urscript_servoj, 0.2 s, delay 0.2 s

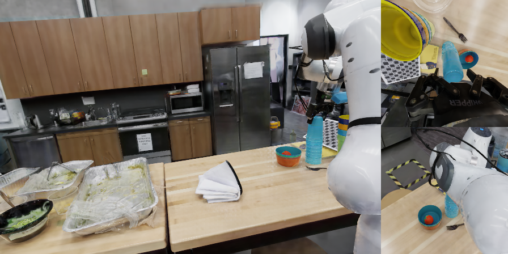R joints -8 20 -34 -102 29 126 -62, 556 -393 211, 26 3 -97, -12 99 0, 88. Camera -206 426 506, 94 -23 -26, -26 -96 -10
servoj([-0.1372, 0.3525, -0.5979, -1.7803, 0.5003, 2.2015, -1.0852])
rq_move(0)

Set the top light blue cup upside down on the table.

servoj([-0.1414, 0.3558, -0.5945, -1.7770, 0.5017, 2.2000, -1.0910])
rq_move(131)
